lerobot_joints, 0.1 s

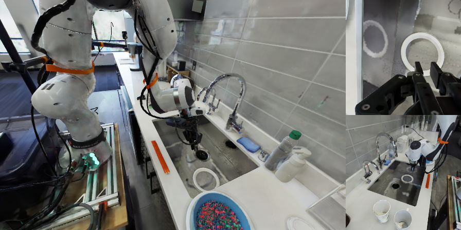R joints -14 16 3 -141 -71 151 43, 460 -137 229, 8 -48 -87, -16 86 -49, 20. Camera 159 -518 746, 33 75 -57, 93 -37 5
{"j1.pos": -13.6, "j2.pos": 16.4, "j3.pos": 2.9, "j4.pos": -140.9, "j5.pos": -71.1, "j6.pos": 150.6, "j7.pos": 43.4, "grip.pos": 22}

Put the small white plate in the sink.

{"j1.pos": -14.0, "j2.pos": 15.8, "j3.pos": 3.0, "j4.pos": -141.5, "j5.pos": -69.4, "j6.pos": 152.0, "j7.pos": 42.0, "grip.pos": 22}
